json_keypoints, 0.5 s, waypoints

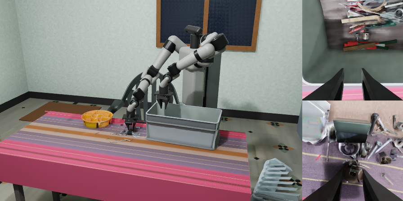R 453 51 13, 1 0 -100, 92 -38 1, 28. L 290 212 205, 0 1 -100, -78 62 1, 24. Camera 900 1706 835, -31 -89 -34, -94 33 0
{"right": {"points": [452.1, 50.9, 132.6, 430.9, 60.3, 12.4, 475.1, 41.9, 12.7]}, "left": {"points": [290.3, 211.2, 324.8, 272.4, 226.0, 205.0, 307.0, 198.4, 204.6]}}

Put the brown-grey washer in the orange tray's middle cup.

{"right": {"points": [546.4, -37.4, 213.2, 530.7, -32.5, 92.5, 571.2, -42.9, 94.0]}, "left": {"points": [290.2, 211.3, 324.5, 272.0, 226.3, 204.7, 307.3, 198.3, 204.3]}}
